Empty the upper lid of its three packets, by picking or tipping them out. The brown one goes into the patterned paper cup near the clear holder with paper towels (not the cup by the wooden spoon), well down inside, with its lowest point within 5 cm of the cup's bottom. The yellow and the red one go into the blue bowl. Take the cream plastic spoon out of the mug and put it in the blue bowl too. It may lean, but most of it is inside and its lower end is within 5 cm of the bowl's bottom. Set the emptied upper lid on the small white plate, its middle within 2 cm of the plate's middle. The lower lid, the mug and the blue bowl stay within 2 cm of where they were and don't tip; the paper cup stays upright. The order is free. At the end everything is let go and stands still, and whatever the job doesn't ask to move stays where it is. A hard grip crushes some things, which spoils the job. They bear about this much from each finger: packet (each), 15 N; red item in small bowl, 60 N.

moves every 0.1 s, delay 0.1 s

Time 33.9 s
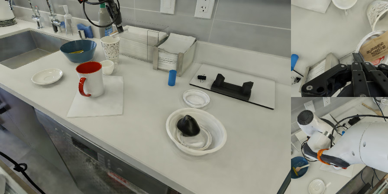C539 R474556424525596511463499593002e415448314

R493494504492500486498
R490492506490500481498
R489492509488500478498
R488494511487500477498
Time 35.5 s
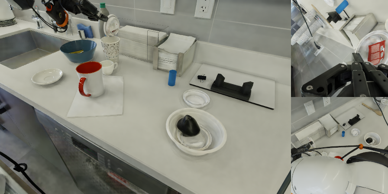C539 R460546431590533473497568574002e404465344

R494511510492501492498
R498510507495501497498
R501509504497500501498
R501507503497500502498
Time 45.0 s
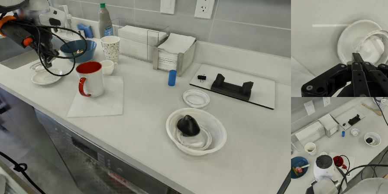C539 R404579396479597513417476550002e397442299

hold
hold
hold
hold
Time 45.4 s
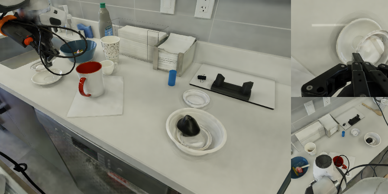C539 R404579396479597513417476550002e398442300

hold
R500509498
R500519498
R500526498
R500531498
R499529497
R499524498
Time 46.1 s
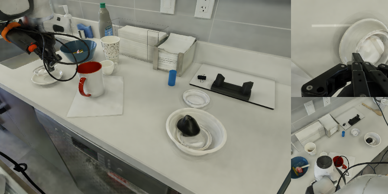C539 R405585396479597512417475550002e400443304

R498515498
R498507499
R498502500
R498499501
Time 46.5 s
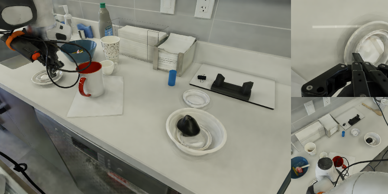C539 R405591396479597512417476550002e401444309

R498499501501500500514
R498499500501500500512
R499499499500500500510
hold
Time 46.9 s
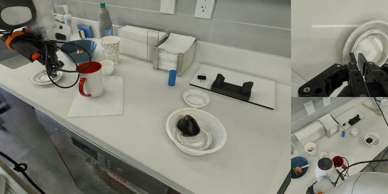C539 R404590396479597512417475550013e401444309

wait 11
R502490497
R504480496
R504465496
R505453495
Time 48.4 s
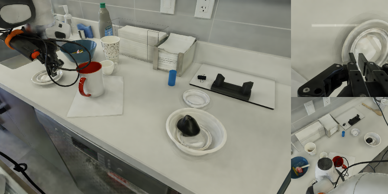C539 R405588396479597513417476549013e400443307

R504439494499501500540
R503430495500502500540
R502436496500502500540
R501445497499501500540
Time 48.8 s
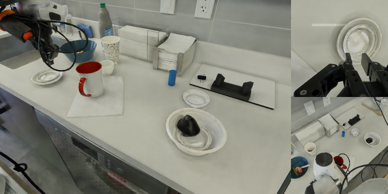C539 R405573396479597513416476549029e396441294

R502466497499501501540
R502482499498501501540
R503494500498501501537
R502499501497501501529
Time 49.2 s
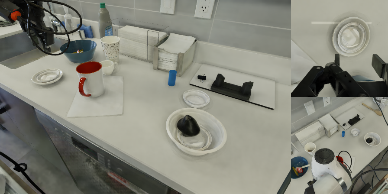C539 R405562395480597515416475549064e392441284

R502500501497501501520
R502500501497501501511
R502500503
R501500504
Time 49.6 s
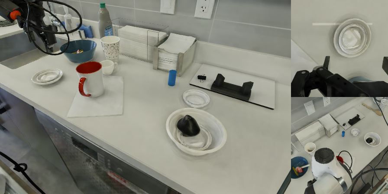C539 R405562394480597513417476550088e392441284

R500500504
R500501503
R500501502
hold
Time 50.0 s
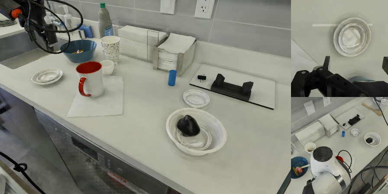C539 R406562395479597512417476550088e392441285

hold
hold
hold
hold
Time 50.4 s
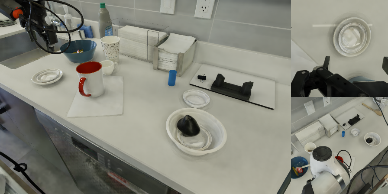C539 R406562395479597512417476551088e393441286

hold
hold
hold
hold
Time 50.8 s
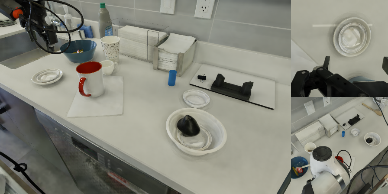C539 R406562395479597512417476551088e393441286

hold
hold
hold
hold
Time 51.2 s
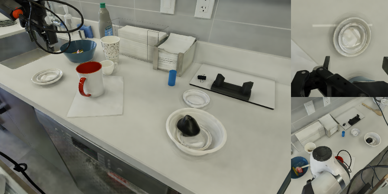C539 R406562395479597512417476551088e393441286

hold
hold
hold
hold
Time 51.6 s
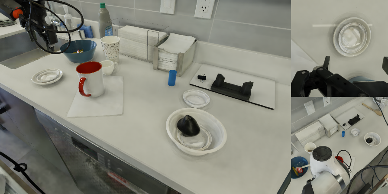C539 R406562395479597512417476551088e393441286

done
